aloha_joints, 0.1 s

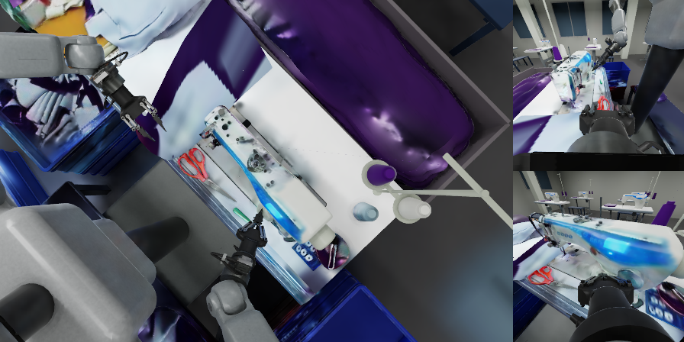R joints 5 22 -106 124 66 18 43, 352 -171 97, 69 33 -64, 43 -91 -1, 0. L joints 4 -12 71 -95 -41 -27 48, 287 207 149, -4 -86 -50, -100 4 0, 45. Camera 390 -113 1280, 3 4 -100, 73 -69 0
[0.065, -0.209, 1.240, -1.657, -0.709, -0.467, 0.842, 0.50, 0.084, 0.379, -1.856, 2.157, 1.152, 0.319, 0.745, 0.00]

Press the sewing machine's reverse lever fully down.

[0.065, -0.209, 1.240, -1.657, -0.709, -0.467, 0.842, 0.51, 0.065, 0.408, -1.853, 2.122, 1.163, 0.333, 0.741, 0.00]
